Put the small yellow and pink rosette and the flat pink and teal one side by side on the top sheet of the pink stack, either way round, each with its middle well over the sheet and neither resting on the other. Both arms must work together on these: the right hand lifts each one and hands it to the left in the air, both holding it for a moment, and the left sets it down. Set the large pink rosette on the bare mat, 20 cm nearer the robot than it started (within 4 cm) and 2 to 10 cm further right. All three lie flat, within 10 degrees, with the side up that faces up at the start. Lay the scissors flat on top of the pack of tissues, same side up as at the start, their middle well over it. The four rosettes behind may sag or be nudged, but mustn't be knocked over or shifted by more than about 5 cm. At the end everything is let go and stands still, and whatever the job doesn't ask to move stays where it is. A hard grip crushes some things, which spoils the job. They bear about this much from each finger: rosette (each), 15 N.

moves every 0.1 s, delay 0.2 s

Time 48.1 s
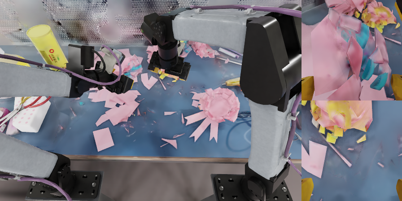C554 R520616365510594533594502466088 L466612369546554570584501445084

R498489532532481497495 L418509546499454499500
R497488532533481497495 L421509546501457499500
R498486532534481497495 L424511544502461499500
R497482532532483498495 L436518534502469500500
R497478533531485500495 L447523526502476500500
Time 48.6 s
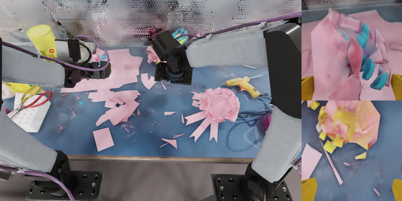C554 R522623368503581558600502491078 L437616384504557582600499495084

R497473531527489501495 L463520518502484501500
R497471527523492502495 L473515515503490501500
R495469523518495503495 L481507511504493501500
R495471518514498503495 L486503509504495501500
R496475514511499503500 L490503506503496501500
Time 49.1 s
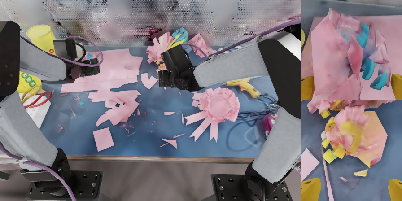C554 R523624374495568573600500507069 L425622389489558581599499514084

R498479511509500503500 L491504505502497501500
R499481510508500503500 L491505504501497501500
R500484508506501502500 L491506504501497501500
R501489506504501502500 L492505503501497501500
R502495503 L495503502
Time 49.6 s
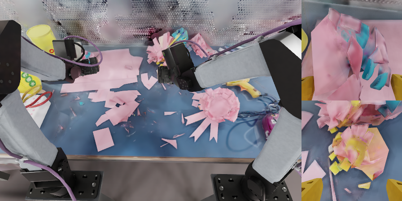C554 R521620376493563577600501508067 L424622390488556582599499515084

R502498502 L497500501
hold
hold
hold
L501502499
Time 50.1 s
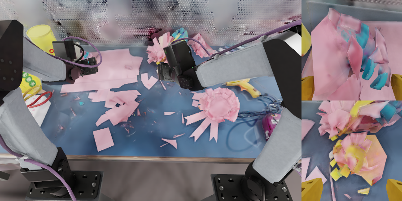C554 R522618377492561579600502508067 L422623391486555582598499518084

L501502499
L501502499
hold
L500502499
hold
R500502504 L501504499
R500504509 L501507499
R500507521 L501513499
R498511531 L501517499
R495517536 L501517498
R492524533498497499500 L501516497
R490526524497496499500 L501511496
